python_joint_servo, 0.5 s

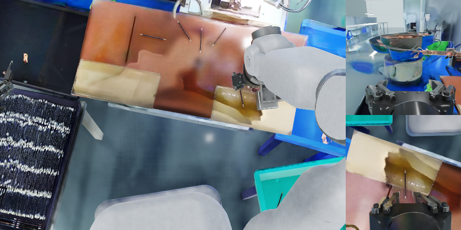R joints -92 -70 27 114 -17 26 -6, 414 -287 50, 14 0 -99, 1 100 0, 27. L joints 76 -45 -49 -121 -50 34 6, 541 326 154, 93 -25 -27, -26 -96 -1, 88. Camera 85 -47 1136, 25 -4 -97, -15 -99 0
right.servo_j([-1.601, -1.218, 0.465, 1.991, -0.295, 0.461, -0.097])
right.gripper.move(0.027)
left.servo_j([1.324, -0.778, -0.859, -2.108, -0.868, 0.600, 0.107])
left.gripper.move(0.088)

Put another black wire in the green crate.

right.servo_j([-1.664, -1.201, 0.461, 2.035, -0.313, 0.353, -0.111])
right.gripper.move(0.016)
